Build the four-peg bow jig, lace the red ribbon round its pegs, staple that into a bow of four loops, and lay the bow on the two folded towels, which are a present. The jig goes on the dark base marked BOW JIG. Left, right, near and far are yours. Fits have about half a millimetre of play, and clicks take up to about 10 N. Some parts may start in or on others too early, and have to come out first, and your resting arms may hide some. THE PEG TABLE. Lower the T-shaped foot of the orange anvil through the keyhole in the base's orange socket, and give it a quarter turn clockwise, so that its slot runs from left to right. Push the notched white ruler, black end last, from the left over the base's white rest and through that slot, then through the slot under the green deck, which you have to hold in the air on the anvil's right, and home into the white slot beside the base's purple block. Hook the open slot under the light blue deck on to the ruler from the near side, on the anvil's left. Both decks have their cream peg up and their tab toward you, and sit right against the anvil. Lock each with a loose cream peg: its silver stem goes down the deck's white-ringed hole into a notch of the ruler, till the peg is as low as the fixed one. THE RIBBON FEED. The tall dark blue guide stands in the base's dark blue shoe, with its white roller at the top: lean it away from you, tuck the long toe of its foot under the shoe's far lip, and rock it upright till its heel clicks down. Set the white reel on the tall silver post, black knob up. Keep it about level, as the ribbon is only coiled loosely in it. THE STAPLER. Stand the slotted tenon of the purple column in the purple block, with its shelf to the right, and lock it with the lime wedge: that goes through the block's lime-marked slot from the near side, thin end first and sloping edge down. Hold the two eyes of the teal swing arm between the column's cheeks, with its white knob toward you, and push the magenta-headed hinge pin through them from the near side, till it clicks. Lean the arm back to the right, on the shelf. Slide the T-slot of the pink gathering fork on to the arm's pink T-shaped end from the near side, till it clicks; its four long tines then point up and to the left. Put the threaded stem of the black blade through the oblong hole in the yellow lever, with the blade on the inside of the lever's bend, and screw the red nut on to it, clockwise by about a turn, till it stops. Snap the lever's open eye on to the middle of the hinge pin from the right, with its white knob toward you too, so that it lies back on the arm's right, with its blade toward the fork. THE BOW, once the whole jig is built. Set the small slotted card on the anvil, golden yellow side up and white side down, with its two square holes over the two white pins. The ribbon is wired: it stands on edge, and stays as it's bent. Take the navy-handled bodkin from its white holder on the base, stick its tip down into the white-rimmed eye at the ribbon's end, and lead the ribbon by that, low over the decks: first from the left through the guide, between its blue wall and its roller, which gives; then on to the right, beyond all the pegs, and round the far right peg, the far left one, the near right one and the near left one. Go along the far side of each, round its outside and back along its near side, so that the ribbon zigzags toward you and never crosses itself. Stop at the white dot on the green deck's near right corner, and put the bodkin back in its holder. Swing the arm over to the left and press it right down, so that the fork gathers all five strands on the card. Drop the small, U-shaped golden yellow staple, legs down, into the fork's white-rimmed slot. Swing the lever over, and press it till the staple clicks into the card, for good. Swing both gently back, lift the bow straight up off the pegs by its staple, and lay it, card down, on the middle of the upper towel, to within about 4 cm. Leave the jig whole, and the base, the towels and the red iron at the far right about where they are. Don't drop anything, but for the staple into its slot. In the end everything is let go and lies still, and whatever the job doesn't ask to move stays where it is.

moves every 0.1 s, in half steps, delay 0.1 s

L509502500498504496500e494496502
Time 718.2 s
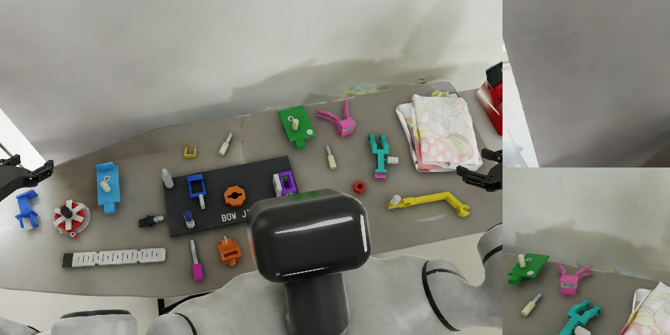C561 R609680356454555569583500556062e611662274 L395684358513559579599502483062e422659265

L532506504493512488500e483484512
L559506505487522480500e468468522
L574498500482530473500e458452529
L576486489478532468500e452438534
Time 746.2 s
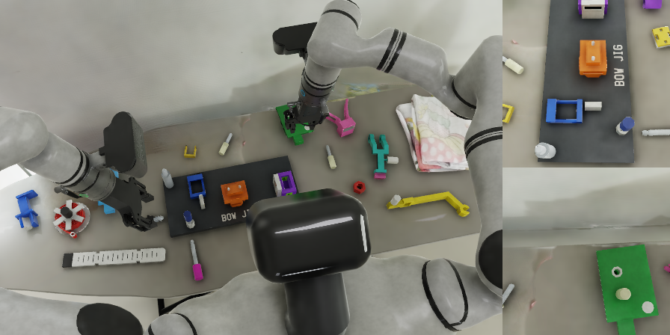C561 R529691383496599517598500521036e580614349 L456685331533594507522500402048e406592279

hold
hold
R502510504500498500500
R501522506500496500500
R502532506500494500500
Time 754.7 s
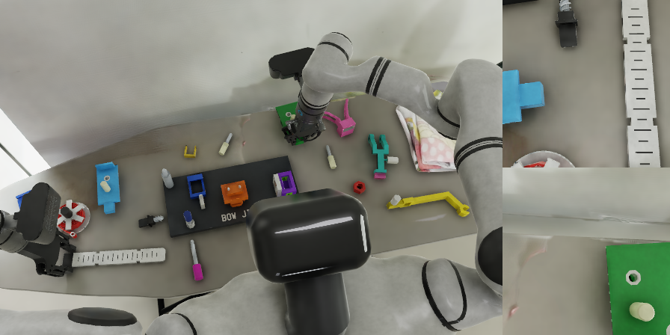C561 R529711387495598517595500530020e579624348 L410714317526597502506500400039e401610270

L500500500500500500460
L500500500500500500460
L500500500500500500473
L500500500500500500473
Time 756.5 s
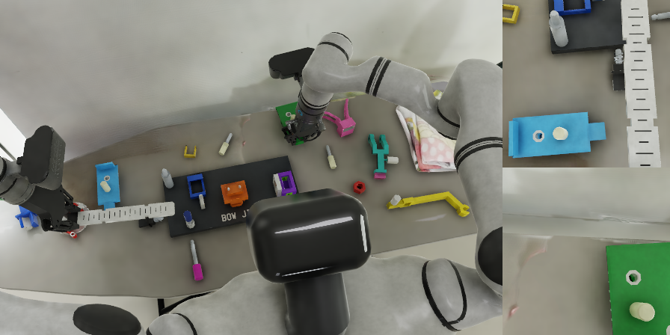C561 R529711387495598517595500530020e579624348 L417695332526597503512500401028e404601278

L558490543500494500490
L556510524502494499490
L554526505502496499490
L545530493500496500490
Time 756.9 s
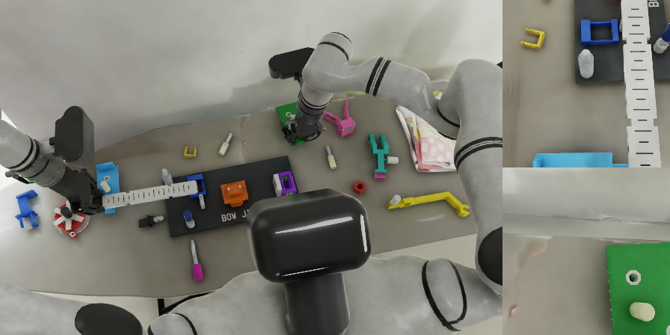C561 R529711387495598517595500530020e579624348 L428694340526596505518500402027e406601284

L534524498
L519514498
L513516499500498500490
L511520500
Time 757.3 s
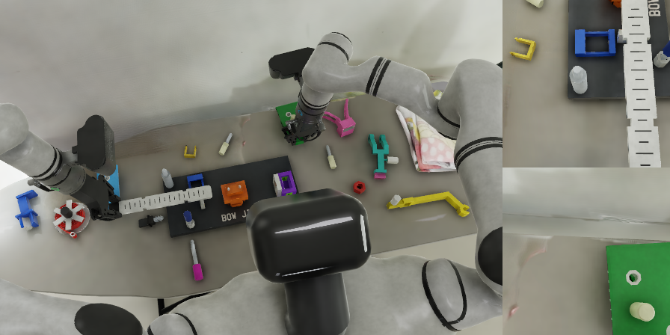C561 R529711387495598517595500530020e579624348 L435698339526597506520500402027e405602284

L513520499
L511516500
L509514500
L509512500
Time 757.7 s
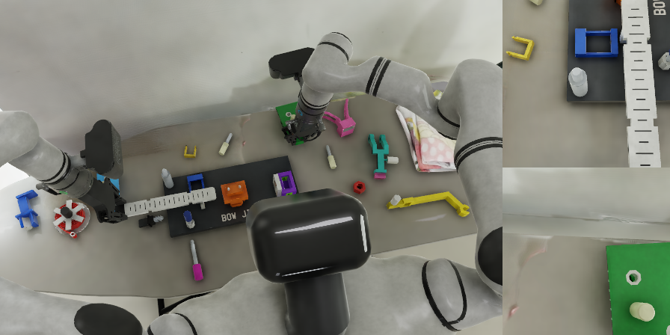C561 R529711387495598517595500530020e579624348 L437702339525597506521500402028e406604285

L509512500
L509512500
L506508499
L504504498
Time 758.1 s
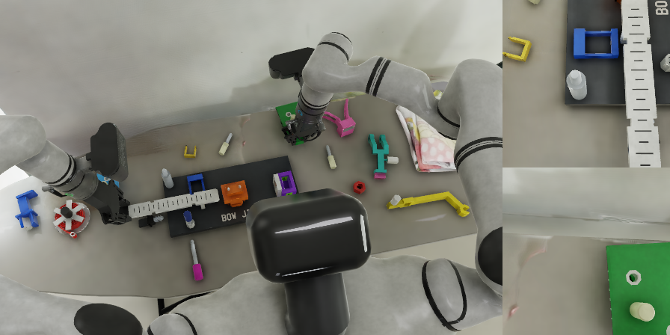C561 R529711387495598517595500530020e579624348 L439704339525597506521500402028e406606286

hold
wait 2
R500488500
R500476500
R498468501
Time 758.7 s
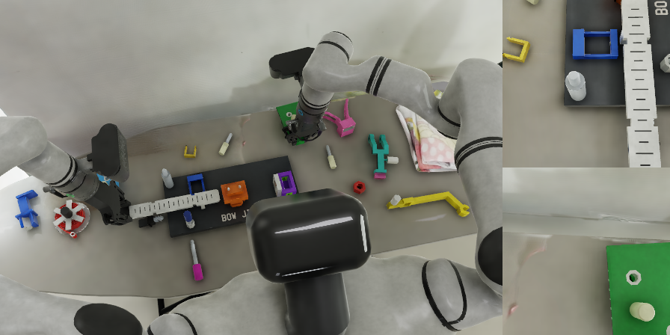C561 R529709387495599516595499530020e579623348 L439705339525597506521500402028e406606286

R498468501
R498478501
R499490503
hold
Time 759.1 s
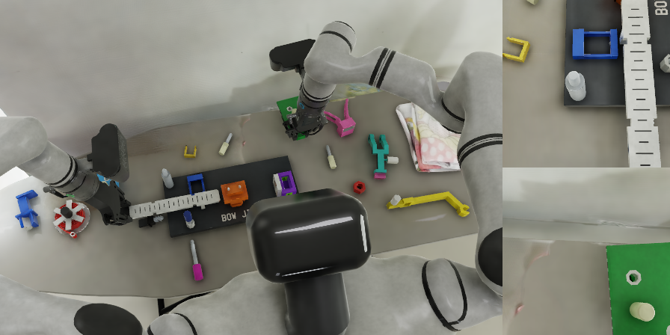C561 R529705387495598517595499530020e579621348 L439705339525597506521500402028e406606286

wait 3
R492496497e498498501
R476488489502500504490e492490501
R451480473502500506490e486482504
R435472461503498507490e476474504
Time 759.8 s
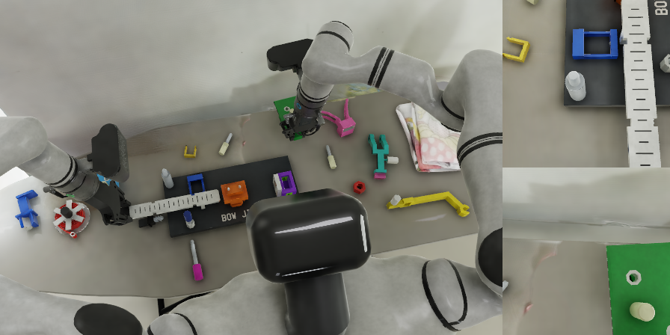C561 R528704386495598517596500529020e579620348 L439705339525597506521500402028e406606286

R426466445503498507490e468466503
R426466430501500506490e464460503
R431468417e459456500
R445474408501500502490e459454496
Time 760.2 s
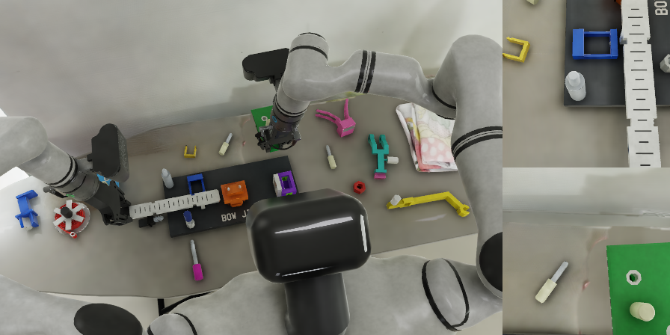C561 R512697372490598518596505528020e572612349 L439705339525597506521500402028e406606286

R463480405500500500490e460452493
R482486408498502496490e464454492
R495490417498504494490e465458489
R506494428499504494490e469462489
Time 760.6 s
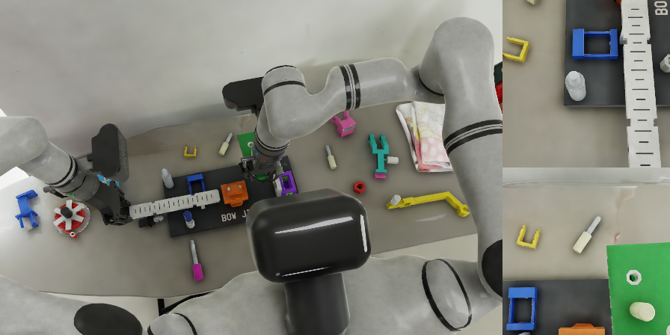C561 R506693353491598517597504525020e565603348 L439705339525597506521500402028e406606286

R514498442499504494490e476468489
R514500457e483476490
R509500476501502497490e489486494
R505500491e494494496
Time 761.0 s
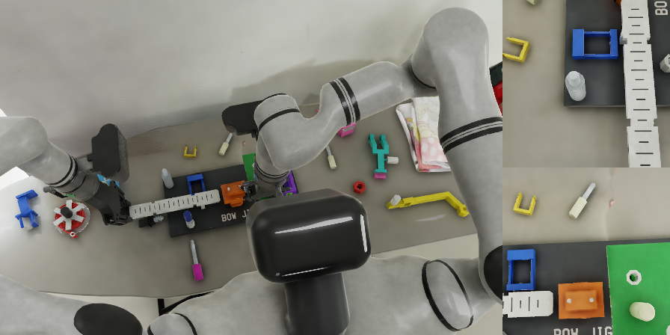C561 R508693342495599516598501522020e560598346 L439705339525597506521500402028e406606286

hold
hold
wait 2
R500508500
R500514500
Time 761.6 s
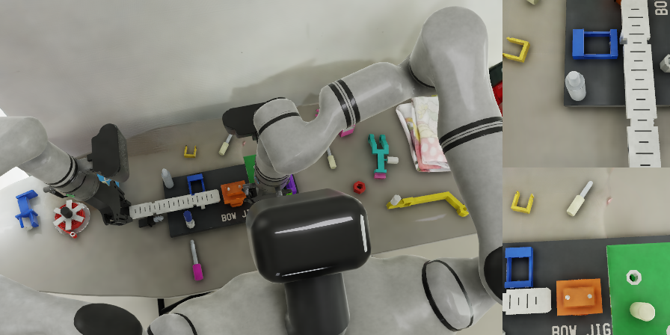C561 R509693341496598517598500522020e559597346 L439705339525597506521500402028e406606286

R499518498
R499518498
R499516498
R500514500
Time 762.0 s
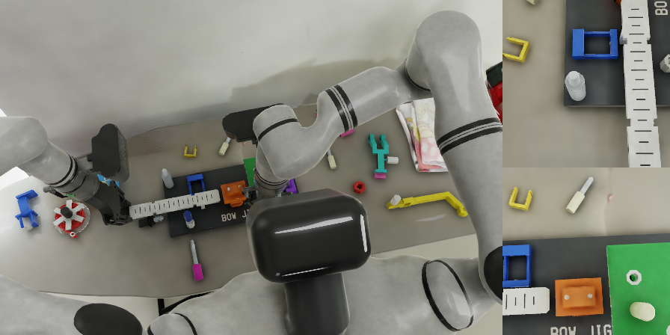C561 R509696341496598517598500522020e559599346 L439705339525597506521500402028e406606286

R500512500
R500512500
R497512499
R500508500
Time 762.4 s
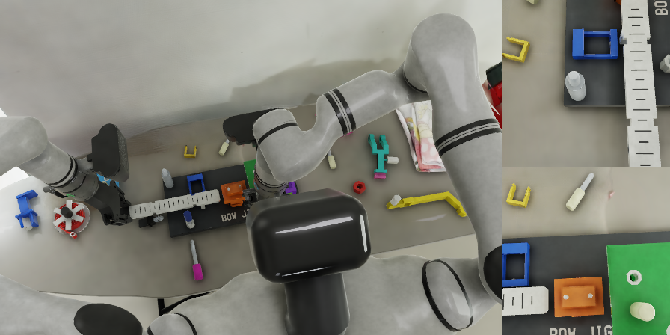C561 R509698341496598517598500522020e559600346 L439705339525597506521500402028e406606286

R499508498
R500510500
R497510499
R498510501
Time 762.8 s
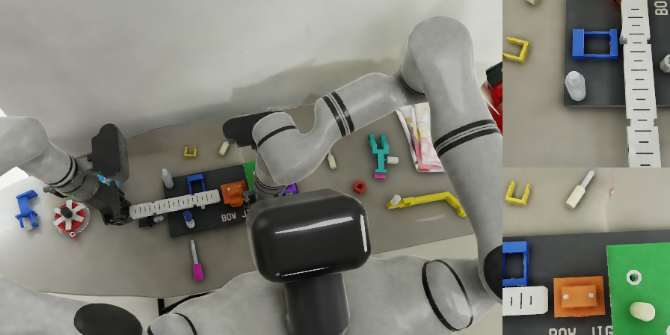C561 R509700341496598517598500522020e558601346 L439705339525597506521500402028e406606286

R499512498
R499512498
R499512498
R498508501
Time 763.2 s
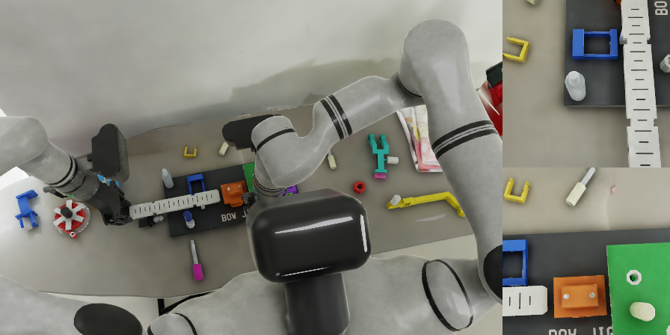C561 R508702341496598517598500522020e558602346 L439705339525597506521500402028e406606286

R500506500
hold
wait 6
R495500498 L500502500
R490500498501498502490
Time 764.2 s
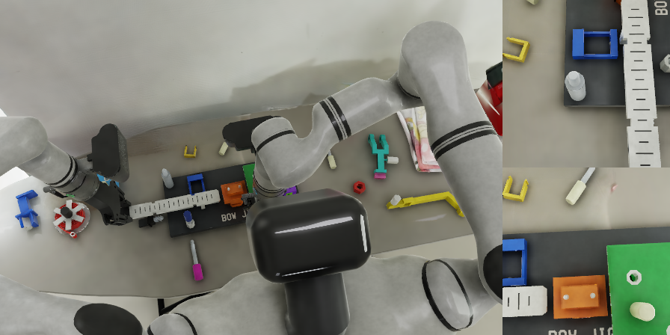C561 R508703341496598517598500522020e558603346 L439705339525597506521500402028e406606286

R490500498
R494498501 L503502501
L505502502
L510500502
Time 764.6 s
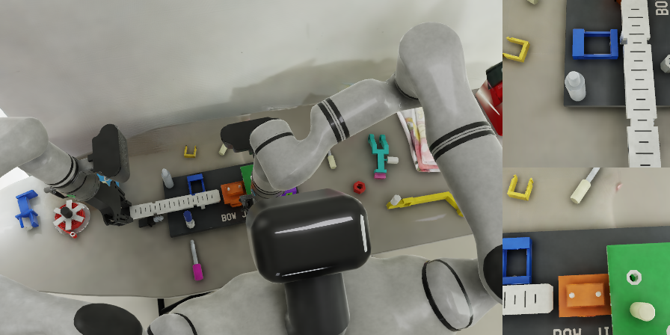C561 R507703341495598517597501522020e557603346 L439705339525597506522500402028e406606286

L511498506
L511500504
L511500504
L511500504
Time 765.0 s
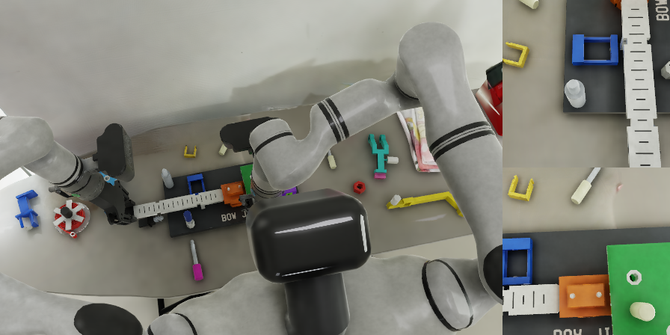C561 R507703341495598517597501523020e557603346 L441705339526597506522500402028e406606287

L511498506
L511498504
L511500504
L508500503
